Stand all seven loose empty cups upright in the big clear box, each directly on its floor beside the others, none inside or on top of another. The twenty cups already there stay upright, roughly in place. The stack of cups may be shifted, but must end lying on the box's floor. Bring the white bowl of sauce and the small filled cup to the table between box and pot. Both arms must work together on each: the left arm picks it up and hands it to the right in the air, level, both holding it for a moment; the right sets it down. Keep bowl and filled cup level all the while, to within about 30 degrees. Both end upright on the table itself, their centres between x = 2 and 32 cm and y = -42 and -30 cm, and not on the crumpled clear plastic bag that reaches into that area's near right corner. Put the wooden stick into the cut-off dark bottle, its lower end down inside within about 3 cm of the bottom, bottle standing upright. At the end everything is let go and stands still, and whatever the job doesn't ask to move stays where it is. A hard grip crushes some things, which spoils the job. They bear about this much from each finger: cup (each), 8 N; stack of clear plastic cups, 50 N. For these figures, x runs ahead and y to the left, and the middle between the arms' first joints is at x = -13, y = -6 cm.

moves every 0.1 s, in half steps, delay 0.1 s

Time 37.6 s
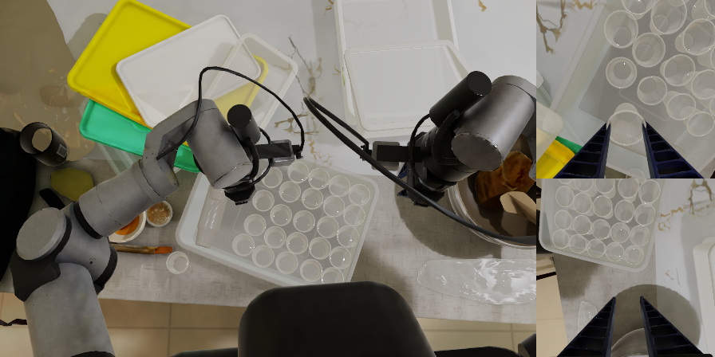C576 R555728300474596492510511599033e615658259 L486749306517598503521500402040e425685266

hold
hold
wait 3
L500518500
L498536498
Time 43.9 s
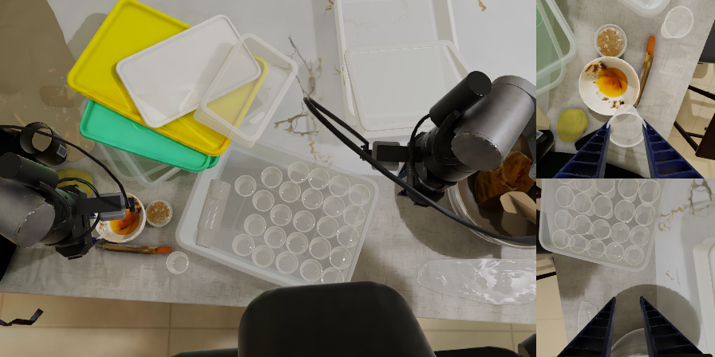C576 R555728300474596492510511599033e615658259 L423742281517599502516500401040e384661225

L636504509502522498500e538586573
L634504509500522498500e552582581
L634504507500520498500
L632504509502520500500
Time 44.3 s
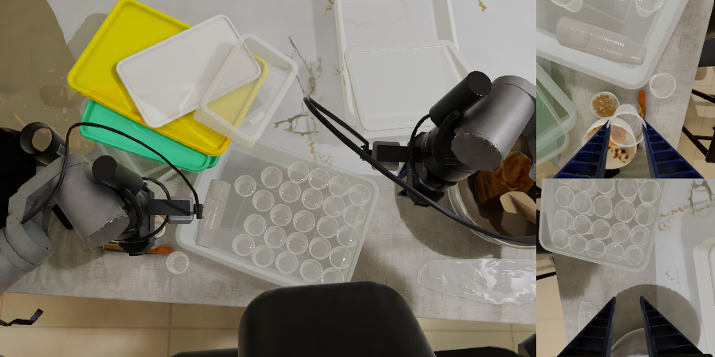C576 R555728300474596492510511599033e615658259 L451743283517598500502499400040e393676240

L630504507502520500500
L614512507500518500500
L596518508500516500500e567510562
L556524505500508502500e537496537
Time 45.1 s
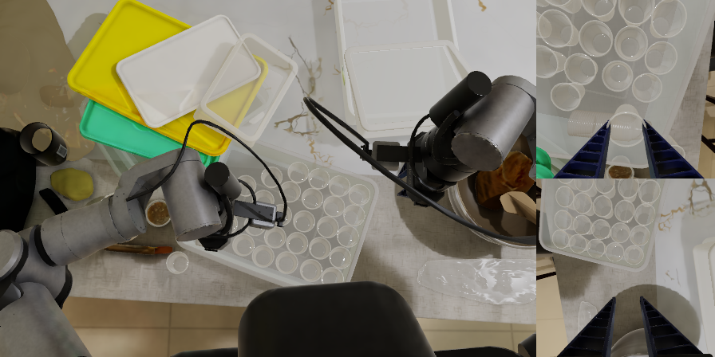C576 R555728300474596492510511599033e615658259 L478749284517599498488500401040e411684257

hold
L500520502
L500538502
L500552496
L500556498
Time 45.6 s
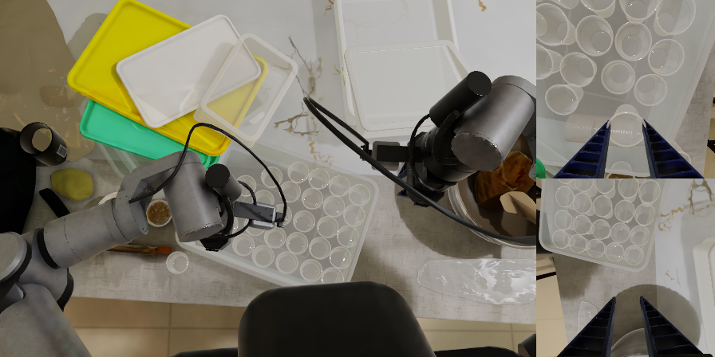C576 R555728300474596492510511599033e615658259 L478755285517599498488500401040e411686256

L500544496
L500530498
L500514500500502500510
L500504500500500500510
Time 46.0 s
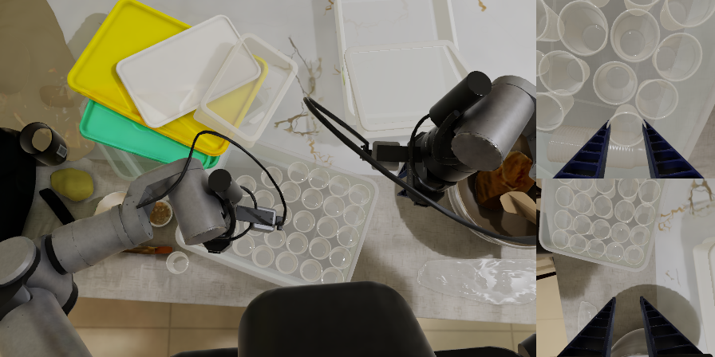C576 R555728300474596492510511599033e615658259 L478761285517599498488500401044e412689255

L500502500500500500506
hold
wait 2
L500478500
L500458500
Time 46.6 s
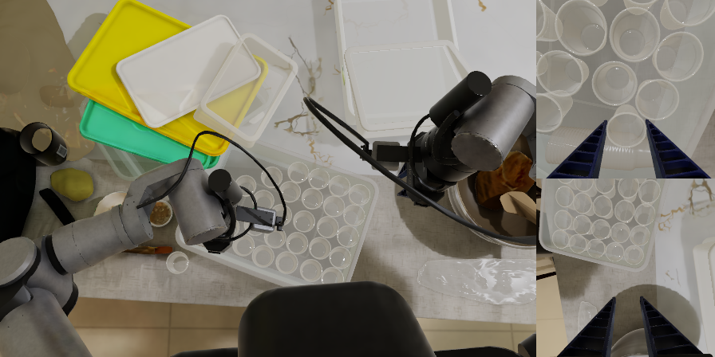C576 R555728300474596492510511599033e615658259 L477761284517599497488499401049e411687255

L494422500502496498509
L488402495502492496509
L452430472505470488505
L416468447507448483500
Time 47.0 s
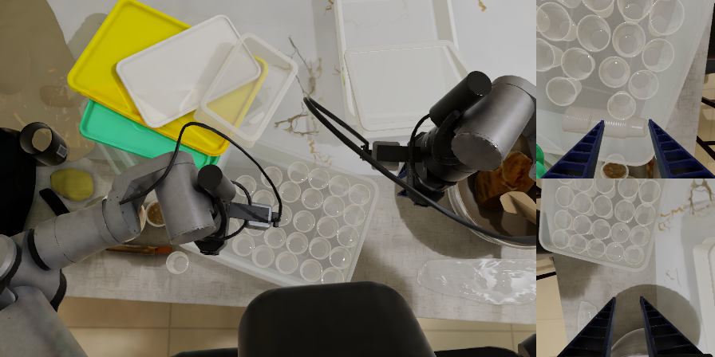C576 R555728300474596492510511599033e615658259 L470745281523597503506502400057e400679245

L396496423504440480500
L402502426504440478500
L421526439501450484500
L442546453501462490500
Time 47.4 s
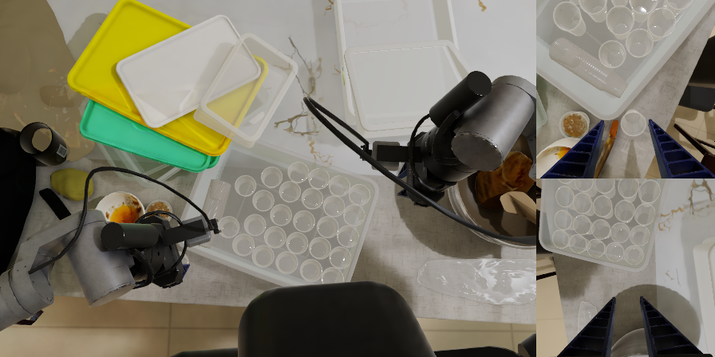C576 R555728300474596492510511599033e615658259 L454747269531594516541501409057e385670224

L474544472500480494500
L493534485498494498500
L504516498
L500506500
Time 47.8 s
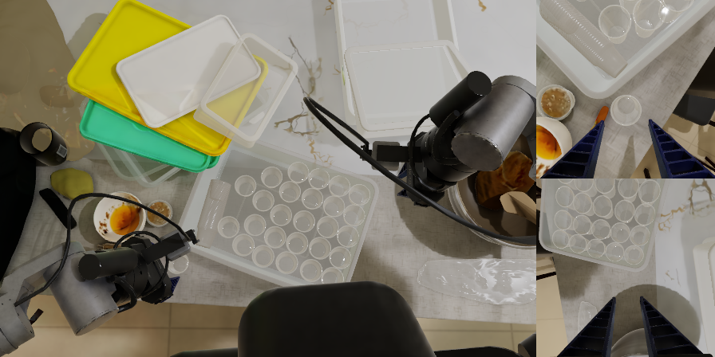C576 R555728300474596492510511599033e615658259 L450754266533593518549500413057e382667214

hold
hold
L506512502
L509524507
L511532507
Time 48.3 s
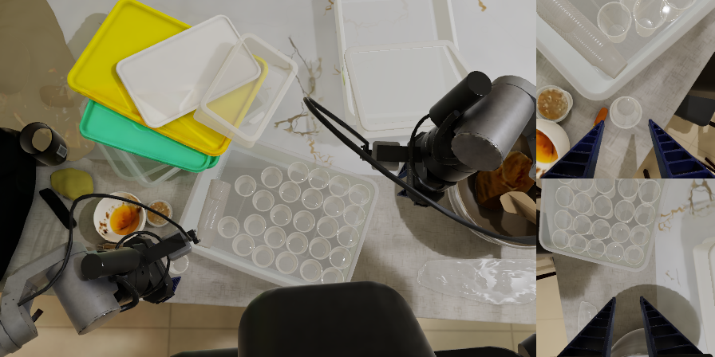C576 R555728300474596492510511599033e615658259 L451756266533593518549500413057e383670214

L511536509
L509528507
L506516504
L502506502500500500481
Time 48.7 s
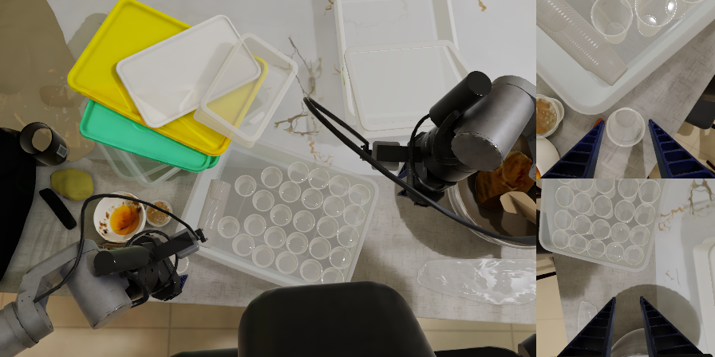C576 R555728300474596492510511599033e615658259 L453762267533593518549500413053e385676215

L502502502500500500481
L500500502500500500489
hold
hold
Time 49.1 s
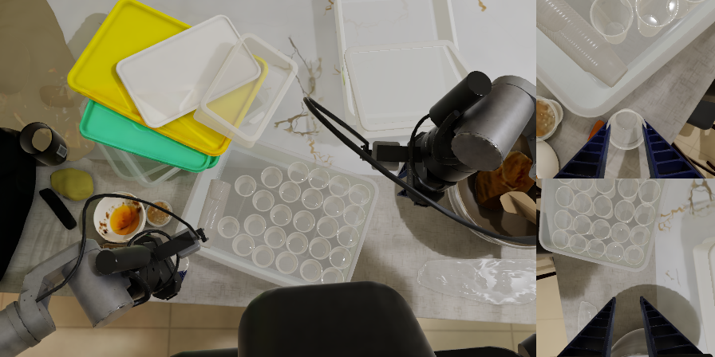C576 R555728300474596492510511599033e615658259 L453762267533593518549500413040e384674215

hold
L496480496
L495462488
L499430492
L504406498
L529412535504506500500
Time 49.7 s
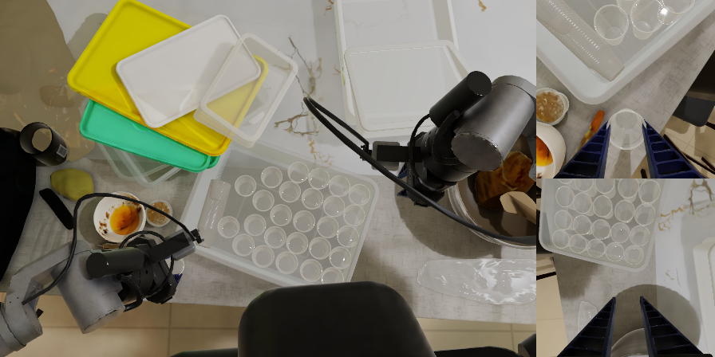C576 R555728300474596492510511599033e615658259 L452750266533593517550498413040e384671218

L557430561504510500500
L580462581502512498500
L583490589502512500500
L585502589502512500500
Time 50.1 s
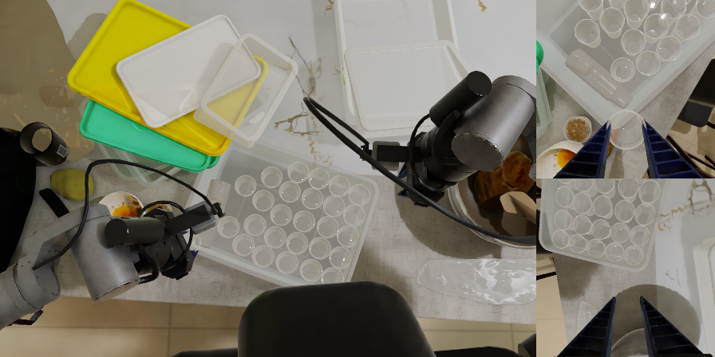C576 R555728300474596492510511599033e615658259 L469742282534593515542500409040e393678236

L583502589502514500500
L566520572500510500500e572542570
L550536556500506500500e561538543
L526538526
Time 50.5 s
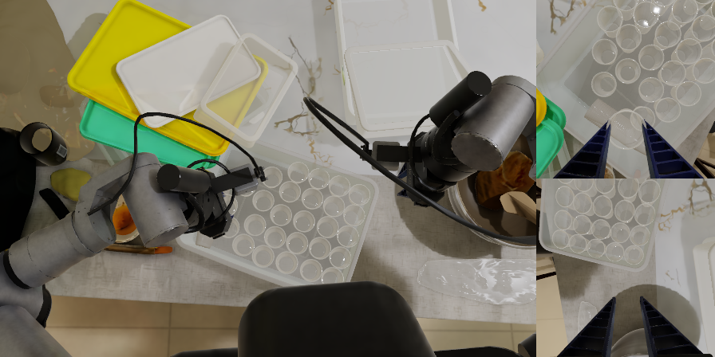C576 R555728300474596492510511599033e615658259 L480745295535593514536500407040e404686249

L509528511
L502516502
L502508498
hold
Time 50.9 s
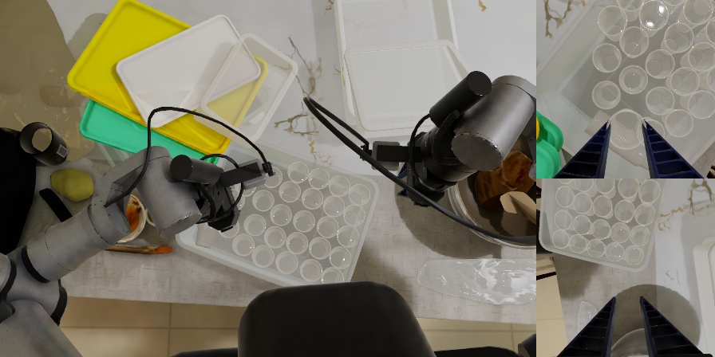C576 R555728300474596492510511599033e615658259 L482749296535593514536500407040e407689250

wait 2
L500520500
L500538498
L500552496
L500556498
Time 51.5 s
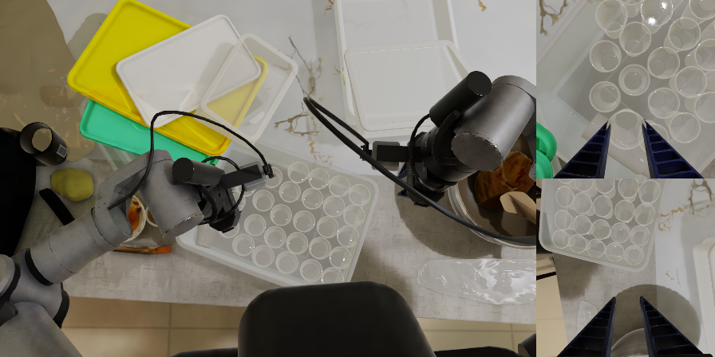C576 R555728300474596492510511599033e615658259 L482755297535593514536501407040e408691249

L498544498
L498530496
L500512498500500500510
L500504498500500500510
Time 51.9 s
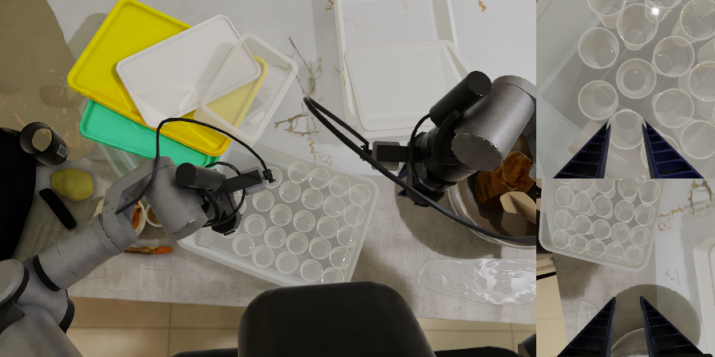C576 R555728300474596492510511599033e615658259 L482761296535593514536500407046e408693248

L500502500500500500507
hold
hold
hold
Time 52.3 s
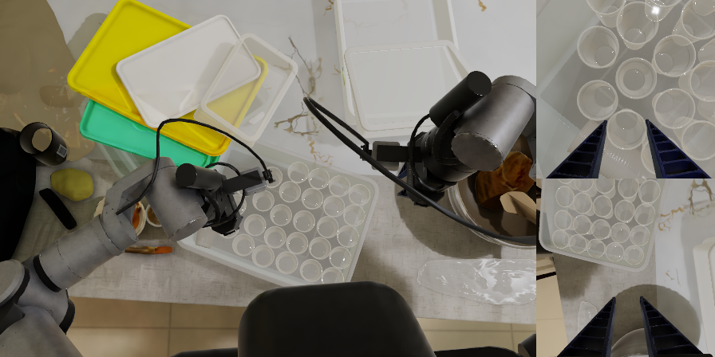C576 R555728300474596492510511599033e615658259 L482761296535593513536500407049e407692248

hold
L500478500
L500454500
L474430496504500498482
L447424486506498499482
L410450472506492499490
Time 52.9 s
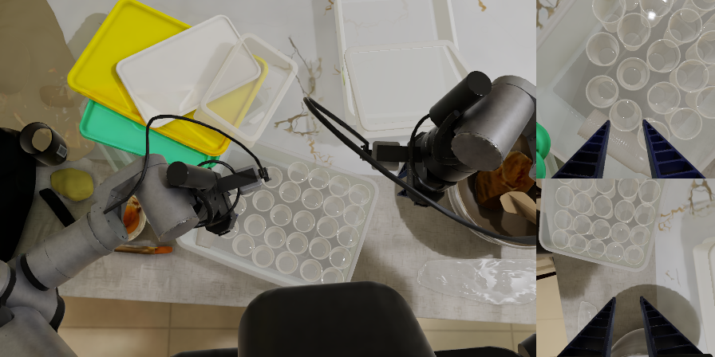C576 R555728300474596492510511599033e615658259 L476750295535592515537501407033e401687243

L391476463508490497500
L377490456508490499500
L379488454508492497500e432424376
L379488456508490497500e448406379
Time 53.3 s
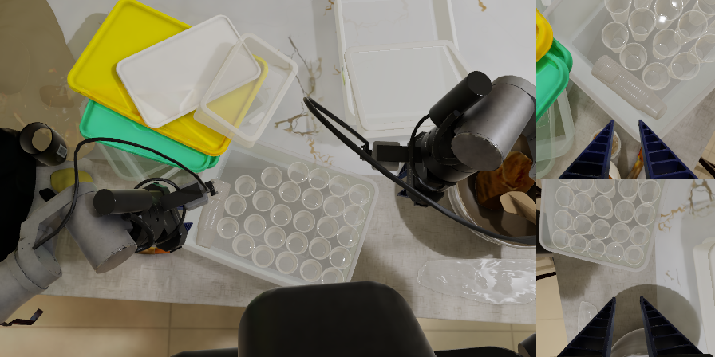C576 R555728300474596492510511599033e615658259 L453746287537590523542506410033e387672225

L377490458508488499500
L393500461506490499500
L407510464504492498500
L440522479502494500500
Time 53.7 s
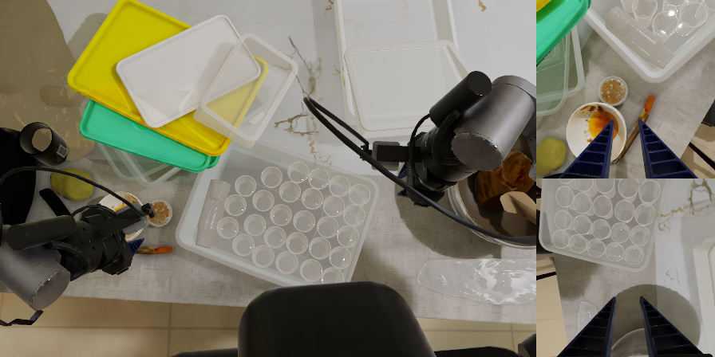C576 R555728300474596492510511599033e615658259 L430747279537588531548510413033e381655207

L469528489e501514482
L494514498e499524490
hold
hold
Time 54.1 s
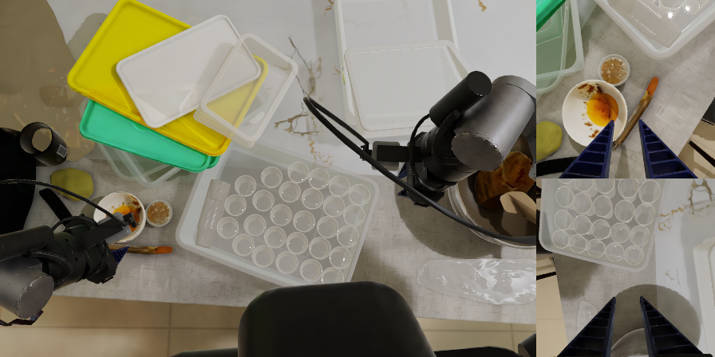C576 R555728300474596492510511599033e615658259 L428749278536588531549510414033e381654205

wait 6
L502516504
L505530506
L508544505
L508548505
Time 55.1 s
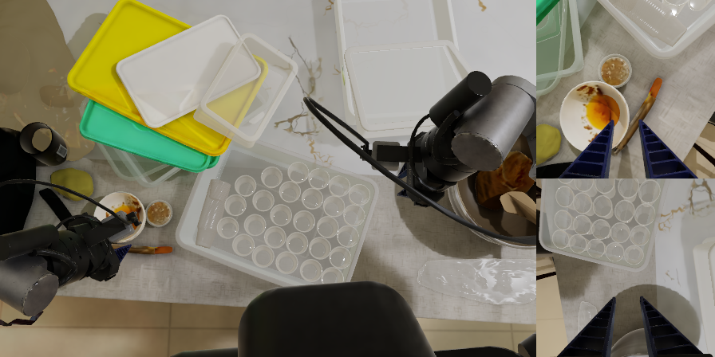C576 R555728300474596492510511599033e615658259 L428754279536588531549511413033e381659205

L506538502
L504524502
L502512500500500500467
L500504498500500500467
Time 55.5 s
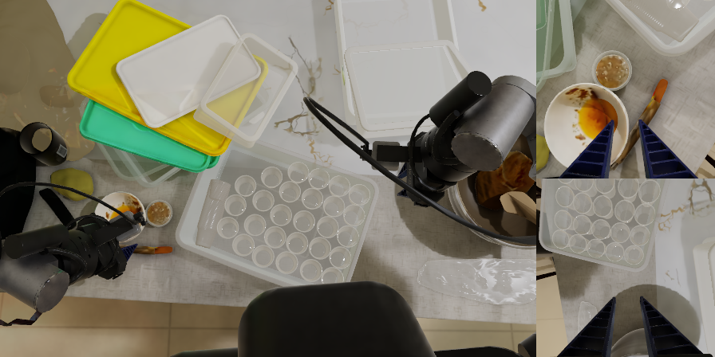C576 R555728300474596492510511599033e615658259 L429760280536588532549511414011e382666205

L500502498500500500482
hold
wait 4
R490498501 L500480498
R480498502 L500460498
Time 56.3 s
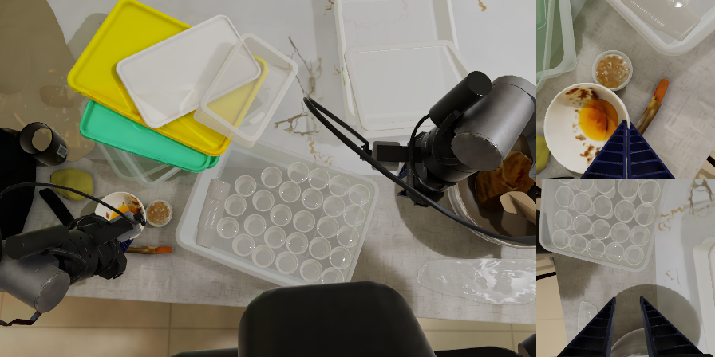C576 R554727300474596492510511599033e614659261 L429757279536588531550510414003e382661206

R466500503 L510428503
R460500503 L520408502500504500498
R448500502 L562414501502514500498
R440500503 L600434500502520500498
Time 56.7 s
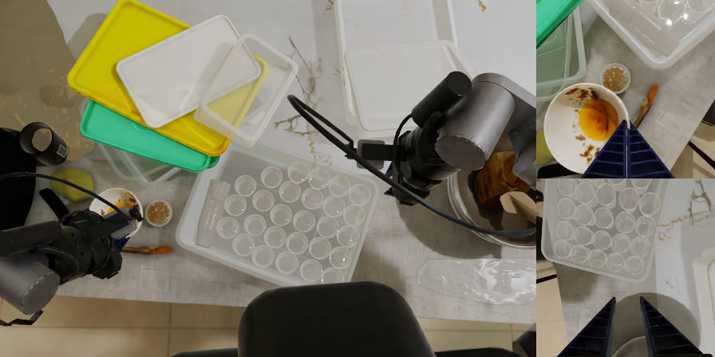C576 R547727300474596492510511599033e610661265 L434743279536588530547510412003e381656209

R432500502 L629462499502526500498e504578548
R429498504 L638484501502528498498
R425498504 L644492500502530496498
R425500506 L640492502502528498498
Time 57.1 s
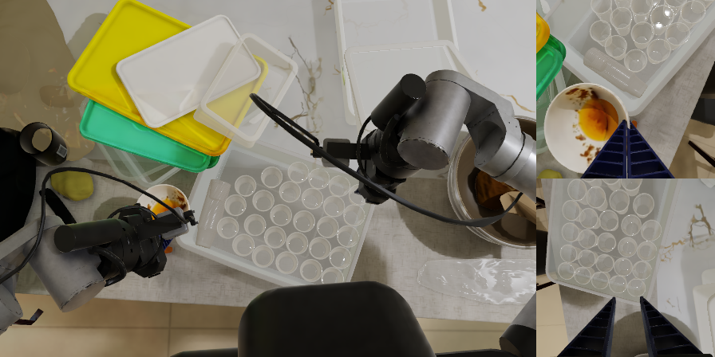C576 R530727301474596492510511599033e600665273 L463740279542588522529510405003e387672224

R427500504 L641492500502528500498
R431500504 L639494497502528500498
R439498505 L633496499502526498498e596570598
R448498504 L624498500502526500498e603556589
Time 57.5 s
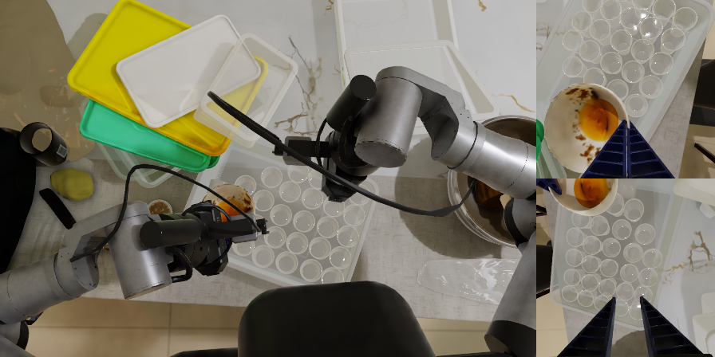C576 R518727302473596492510511599033e591666279 L488739278545588515513510401003e400687241

R462500503e473488516 L602496500500520500498
R472500502e481486510 L580496501500516500498
R480500502 L554500502502510500498
R480500500 L540500501502508500498
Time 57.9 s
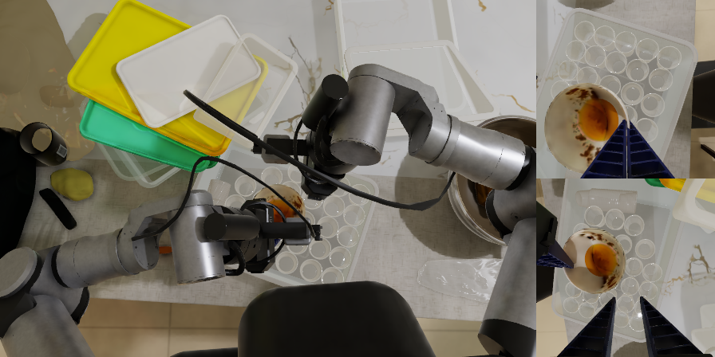C576 R512727302474596492510511599033e585665282 L506739277547588510501510401003e414694253

R490500501 L518500501
R496500502 L506498502
hold
hold
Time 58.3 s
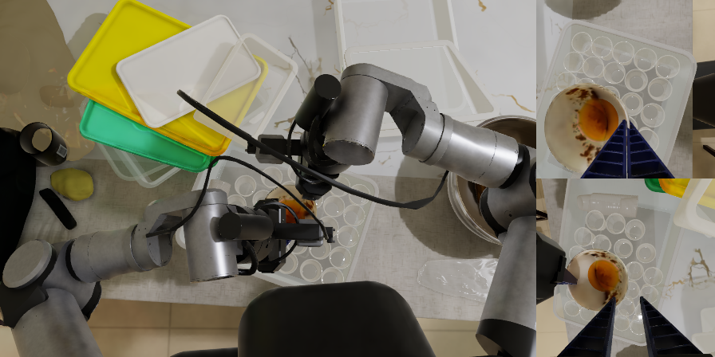C576 R510727302474596492510511599033e583665282 L508739278547588509499511401003e418694255

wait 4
R494516500
R490532497
R489548493
R489554493
R493542493
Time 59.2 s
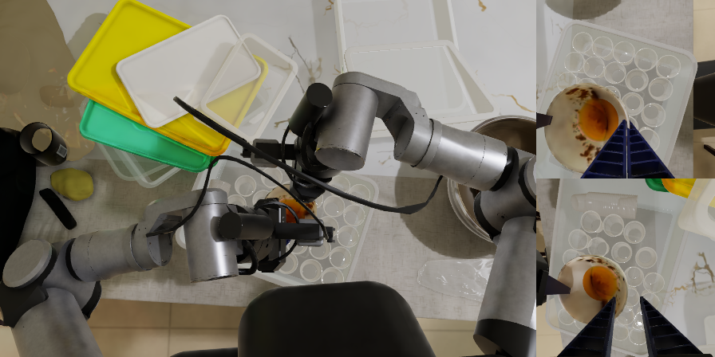C576 R508735302474596493510510599033e582668282 L508739278547588509499511401003e418694255

R497528494
R498512498500500502467
R500506498500500500467
R500500500500500500481
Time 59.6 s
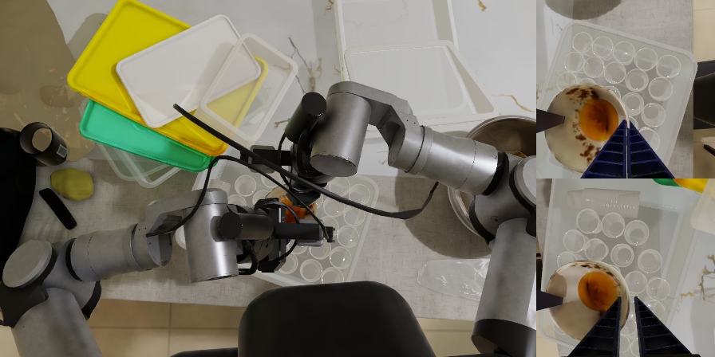C576 R507739301473596492510511599004e581671282 L508739278547588509499511401003e418694255

hold
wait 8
L500500500500500500533
L500500500500500500533
L498500500500500500524
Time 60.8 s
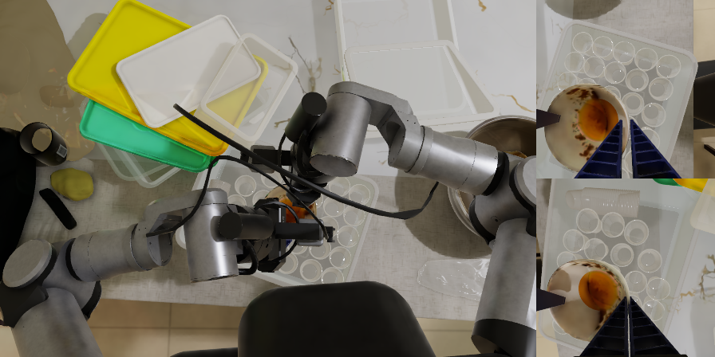C576 R507739301473596492510511599004e581671282 L508739278547588509499511401032e418694255

L498500500500500500506
L492478499
L484454497
R518500496 L451458506494472505500
